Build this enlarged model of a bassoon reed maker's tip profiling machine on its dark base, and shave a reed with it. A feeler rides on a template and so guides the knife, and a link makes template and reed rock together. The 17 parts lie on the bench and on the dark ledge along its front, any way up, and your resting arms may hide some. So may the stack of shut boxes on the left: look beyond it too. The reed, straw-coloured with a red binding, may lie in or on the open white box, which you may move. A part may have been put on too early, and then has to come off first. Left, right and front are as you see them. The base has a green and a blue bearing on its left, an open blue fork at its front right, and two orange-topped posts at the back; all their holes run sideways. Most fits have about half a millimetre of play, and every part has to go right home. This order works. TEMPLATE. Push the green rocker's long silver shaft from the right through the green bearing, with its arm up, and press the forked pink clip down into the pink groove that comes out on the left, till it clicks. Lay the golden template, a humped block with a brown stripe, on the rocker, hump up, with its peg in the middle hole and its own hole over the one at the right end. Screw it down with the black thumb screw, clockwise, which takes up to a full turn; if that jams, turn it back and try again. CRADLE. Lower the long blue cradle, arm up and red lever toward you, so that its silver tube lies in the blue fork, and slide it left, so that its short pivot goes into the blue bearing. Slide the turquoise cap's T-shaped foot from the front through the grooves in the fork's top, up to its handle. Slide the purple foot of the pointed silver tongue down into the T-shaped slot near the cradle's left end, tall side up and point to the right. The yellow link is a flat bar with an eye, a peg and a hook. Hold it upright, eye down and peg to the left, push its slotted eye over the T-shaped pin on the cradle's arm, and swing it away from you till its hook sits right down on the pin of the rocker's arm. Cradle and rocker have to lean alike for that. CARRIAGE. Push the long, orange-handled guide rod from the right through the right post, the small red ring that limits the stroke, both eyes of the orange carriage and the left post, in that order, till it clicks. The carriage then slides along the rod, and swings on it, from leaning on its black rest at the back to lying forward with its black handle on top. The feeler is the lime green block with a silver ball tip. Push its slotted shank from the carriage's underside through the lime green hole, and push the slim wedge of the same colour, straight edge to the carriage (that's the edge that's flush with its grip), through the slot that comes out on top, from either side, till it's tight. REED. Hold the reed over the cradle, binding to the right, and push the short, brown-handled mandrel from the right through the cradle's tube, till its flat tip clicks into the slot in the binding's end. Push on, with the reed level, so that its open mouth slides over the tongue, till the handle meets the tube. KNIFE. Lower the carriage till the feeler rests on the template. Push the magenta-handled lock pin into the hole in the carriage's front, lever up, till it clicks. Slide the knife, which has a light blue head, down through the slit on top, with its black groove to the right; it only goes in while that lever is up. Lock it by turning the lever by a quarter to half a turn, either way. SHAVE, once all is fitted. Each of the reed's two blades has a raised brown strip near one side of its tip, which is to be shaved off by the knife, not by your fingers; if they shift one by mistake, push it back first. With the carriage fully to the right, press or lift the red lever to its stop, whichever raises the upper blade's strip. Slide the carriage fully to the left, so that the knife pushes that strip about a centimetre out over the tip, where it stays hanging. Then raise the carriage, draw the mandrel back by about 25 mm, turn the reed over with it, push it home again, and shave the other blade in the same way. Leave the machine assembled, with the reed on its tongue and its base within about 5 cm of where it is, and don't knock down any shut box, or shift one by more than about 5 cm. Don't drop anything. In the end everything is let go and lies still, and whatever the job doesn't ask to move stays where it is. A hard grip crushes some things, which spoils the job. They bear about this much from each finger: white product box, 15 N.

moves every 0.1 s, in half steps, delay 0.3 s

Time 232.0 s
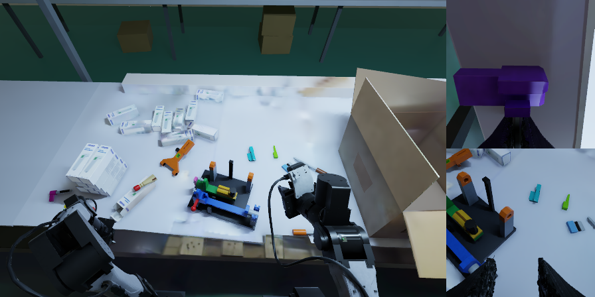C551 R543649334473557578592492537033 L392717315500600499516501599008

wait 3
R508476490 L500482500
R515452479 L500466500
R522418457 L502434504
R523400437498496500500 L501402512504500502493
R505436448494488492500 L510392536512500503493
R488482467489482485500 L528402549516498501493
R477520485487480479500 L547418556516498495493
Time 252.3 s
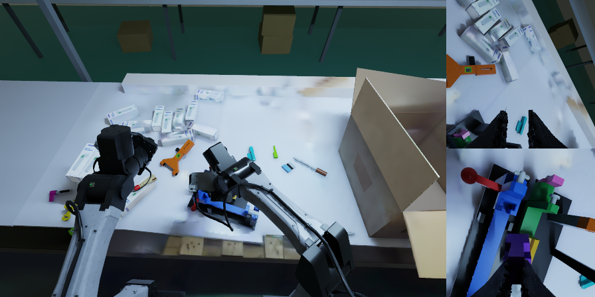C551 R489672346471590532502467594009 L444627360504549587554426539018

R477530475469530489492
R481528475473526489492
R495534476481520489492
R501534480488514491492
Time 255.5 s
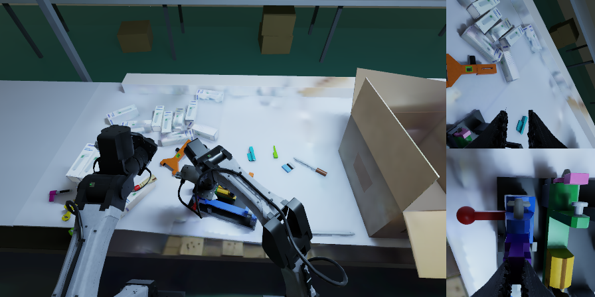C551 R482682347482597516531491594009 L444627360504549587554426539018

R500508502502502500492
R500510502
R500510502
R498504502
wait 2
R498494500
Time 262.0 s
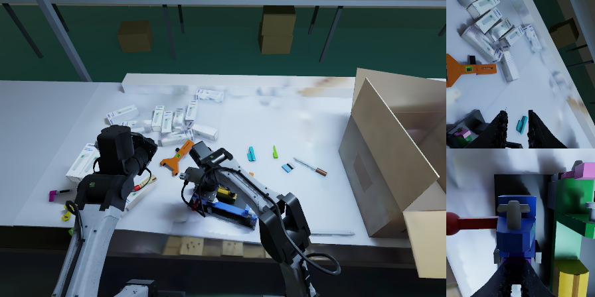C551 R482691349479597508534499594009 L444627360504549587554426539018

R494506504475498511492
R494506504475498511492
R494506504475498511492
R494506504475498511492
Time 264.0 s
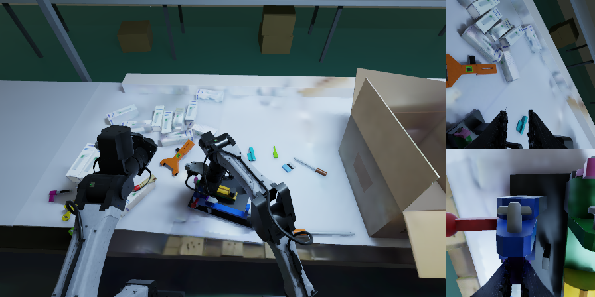C551 R483692350471594483532526591009 L444627360504549587554426539018

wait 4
R498498502500500502521
R498498502500500500521
R500500500500500500516
hold
R506504500
R506504498
R510488500
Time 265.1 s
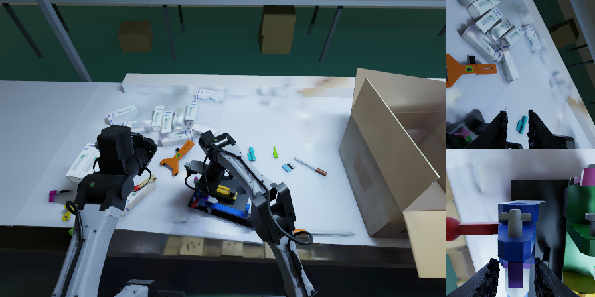C551 R482691351469594484531526591029 L444627360504549587554426539018

R514474503
R520458505502502500500
R528450501504504500500
R528464495
R522466493
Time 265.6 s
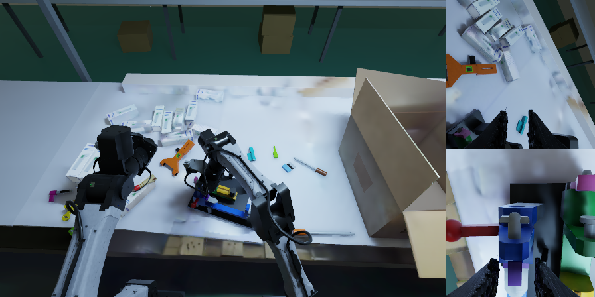C551 R481689352468594486531525592029 L444627360504549587554426539018

R514466491
R512466491
R512466493
R512468493
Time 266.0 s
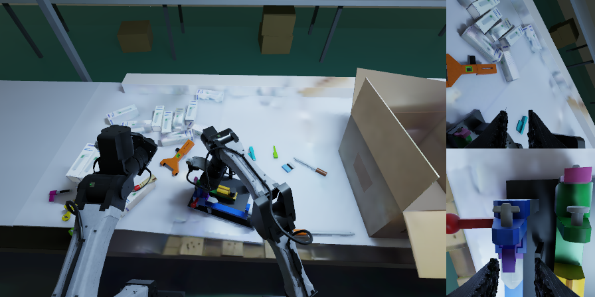C551 R483688353468594485533525591029 L444627360504549587554426539018

R510468494
R508472496
R506478500
R506490502
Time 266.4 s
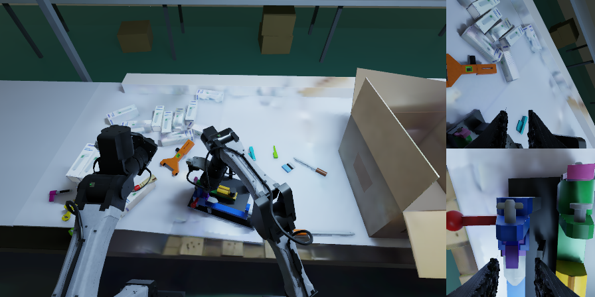C551 R484687352468594485533526591029 L444627360504549587554426539018

R504502504
R504508502
R502508502
R500508500
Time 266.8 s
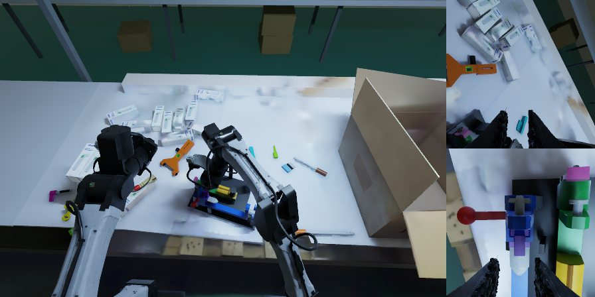C551 R484683352467594487532524591029 L444627360504549587554426539018

R500508500
R500506500
R500506500
R500506500
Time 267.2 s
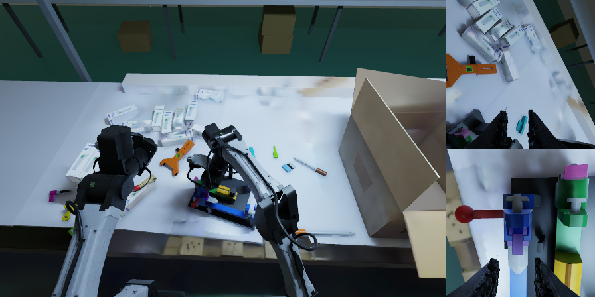C551 R485683352468594487533524591029 L444627360504549587554426539018

R498506500
R498506500
R503502520506502504500
R508496538512506507500
R515488565525512513500
R520478585533516518500
R512472574531514517500
R510458580537514518500
R510454584541516520500
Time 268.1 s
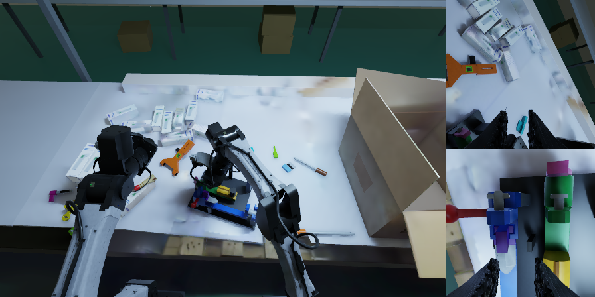C551 R487684356466594491535521591029 L444627360504549587554426539018

R512458576537514518500
R518450585539518520505
R524442591543520520505
R522446581539518518500
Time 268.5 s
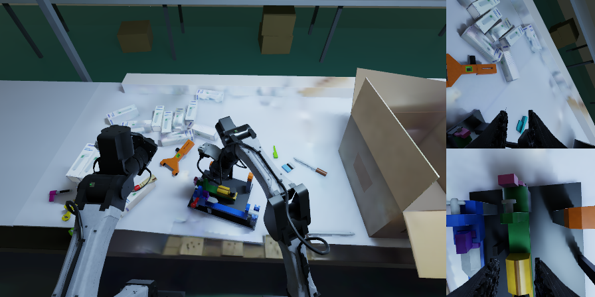C551 R491681366460591507540511591029 L444627360504549587554426539018

R526446585539522518500
R532446589539526516500
R528456577533524514500
R536478574527532511500
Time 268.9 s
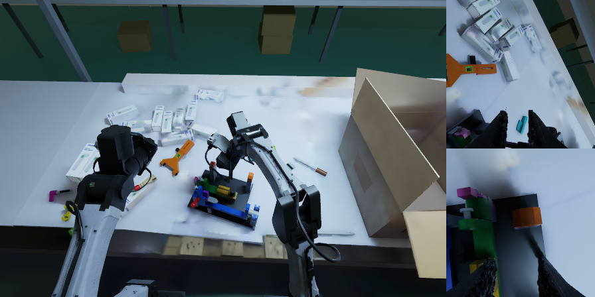C551 R496677376455586523547500588033 L444627360504549587554426539018

R540498572518540509500
R531500559514536507500
R535504564516538507505
R539512570516542507505
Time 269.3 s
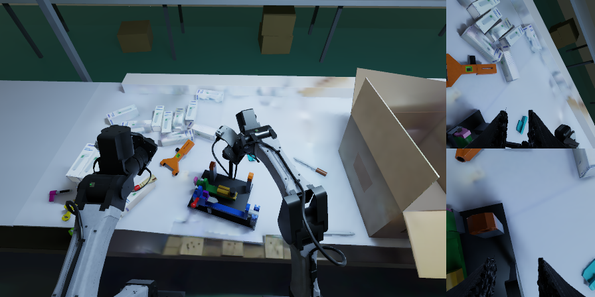C551 R502676384456582537557494582033 L444627360504549587554426539018

R550528574516546509500
R556534577516550509500
R541524566516540509500
R541526564517540511500
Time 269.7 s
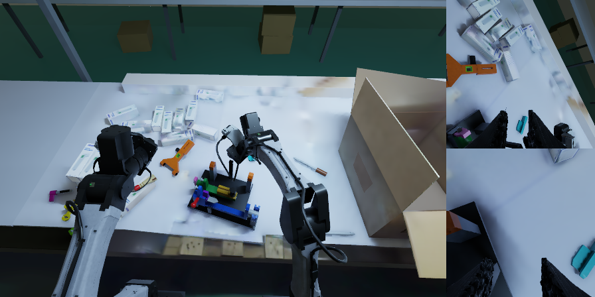C551 R508680390463581545570492571038 L444627360504549587554426539018

R543538564517542511500
R539538556514536509500
R547546558515540511500
R553552559515542511500
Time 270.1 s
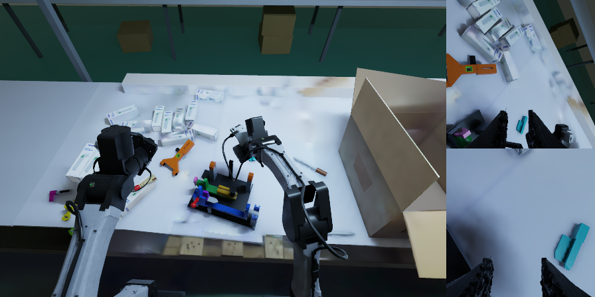C551 R516686395471579554582492557038 L444627360504549587554426539018

R544554550513538511500
R546558546512538509500
R542552542512534509500
R540546540514532509500
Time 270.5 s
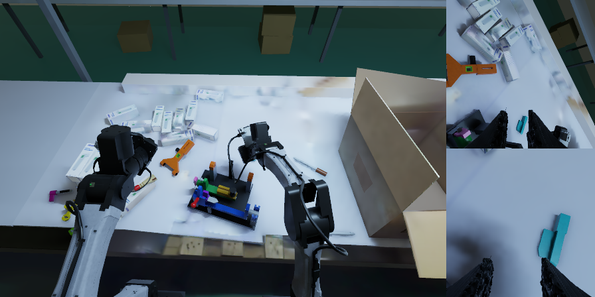C551 R523691399478576561591493542038 L444627360504549587554426539018

R536538536512528509500
R528538531510524510500
R519536527510518508500
R515538523508516508500
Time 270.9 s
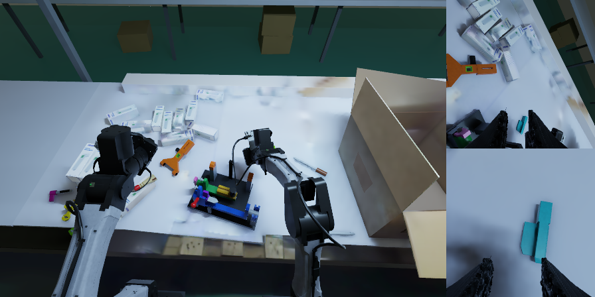C551 R529698401485575565596495529038 L444627360504549587554426539018

R513538521506514506500
R515536521506514506500
R515536519506512506500
R515538517506512506500
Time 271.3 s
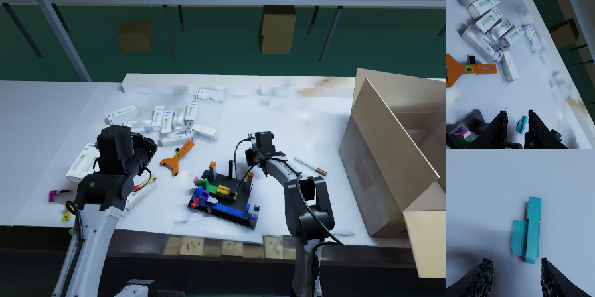C551 R531701402487574566597497523038 L444627360504549587554426539018

R513536517504512504500
R509530518504510504500
R507524518506508504500
R507520518506508504500
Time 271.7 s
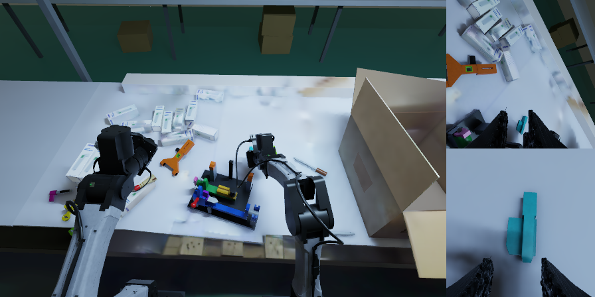C551 R532703402488573567598498520038 L444627360504549587554426539018

R507520518506508502500
R507520518506508502500
R507518514504506502500
R504510510
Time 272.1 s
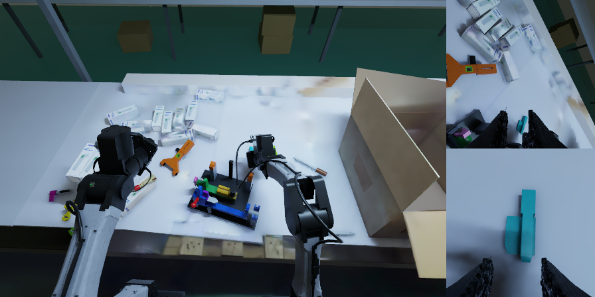C551 R533704402488573567598499518038 L444627360504549587554426539018

R502500508
R500494506
R498496504
hold
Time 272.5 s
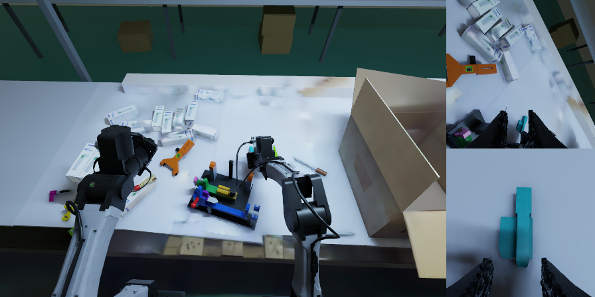C551 R534707403490573568599499516038 L444627360504549587554426539018

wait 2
R500512510498500500494
R503522520498500500494
R503522524
R501510530
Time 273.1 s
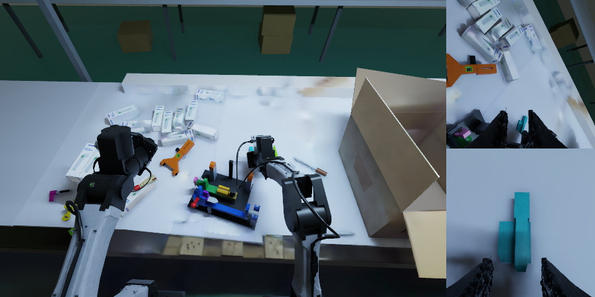C551 R534707404490572569599499515037 L444627360504549587554426539018

R498492532
R494484534508498502500
R494486532506498502500
R495488526506498500500
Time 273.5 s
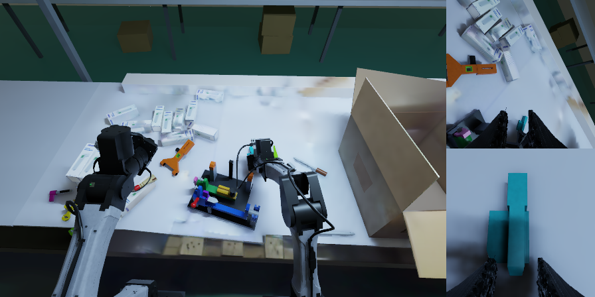C551 R534714405491575566599499515033 L444627360504549587554426539018

R495490524
R495494522
R495496522
R497494516
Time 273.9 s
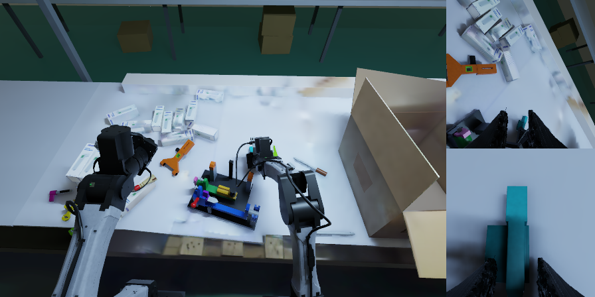C551 R534715408491574567599499515033 L444627360504549587554426539018

R496494510
R496496508
R496496508
R498496508
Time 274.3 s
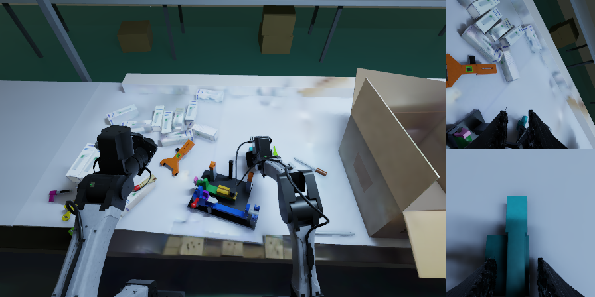C551 R534715410491573568599499515033 L444627360504549587554426539018

R498496504
R498496502
R498496500
R498496500
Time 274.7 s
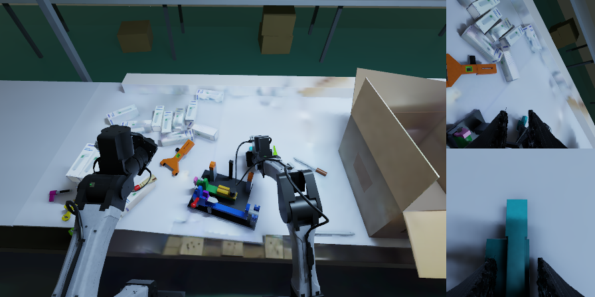C551 R534715411490572568599499515033 L444627360504549587554426539018

hold
R500498498498498500478
R500498498498498500478
R500498498500498500489
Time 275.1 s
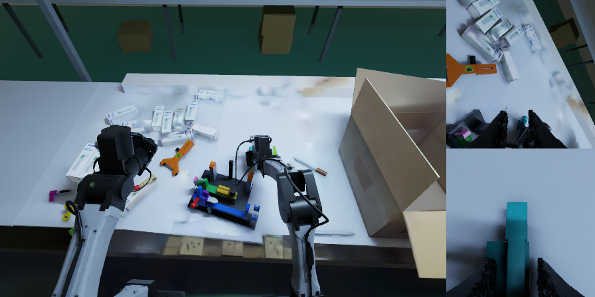C551 R534715411490572569599499515033 L444627360504549587554426539018

hold
hold
hold
R500498500500500502488
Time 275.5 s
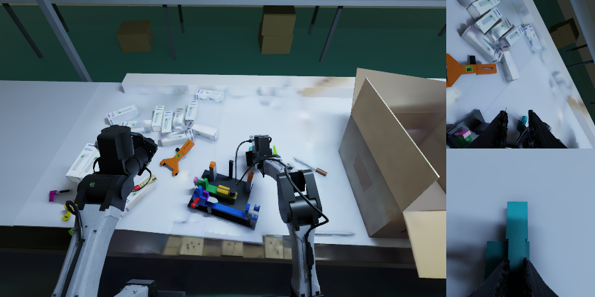C551 R534715411491572568599499515012 L444627360504549587554426539018

R500498500500500502488
R500498500500500502490
R500500500500500502490
R500498500500500502490
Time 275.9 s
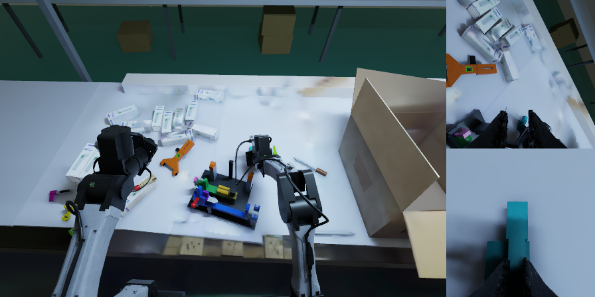C551 R534715411491572568599499515012 L444627360504549587554426539018

hold
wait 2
R496500498
R496500498
hold
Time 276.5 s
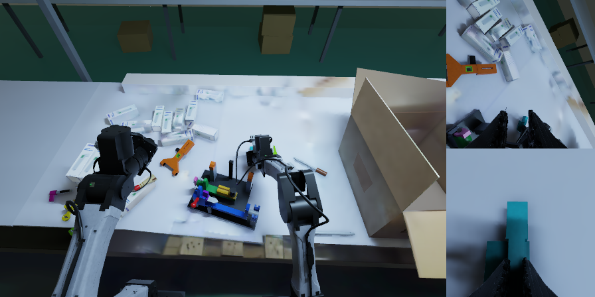C551 R534715411491572568599499515011 L444627360504549587554426539018

hold
R498482498 L501480486
R498466498 L503462470498502500500
R496436498502498500490 L516476465492514496500
R494406498 L530492464486524493500
R494400498504496500490 L531516470484524493500
R480378499516484503490 L537534474478526493500
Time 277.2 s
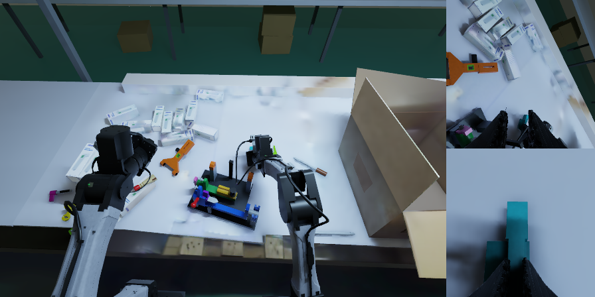C551 R534715411490573568599499515011 L444626358505550587554426540018

R470368493524474505490 L539538476478528491500
R468384492524472503490 L533536482480526491500
R465392480526466503490 L537544482477530487506
R461400474528462503490 L541552482473532485506
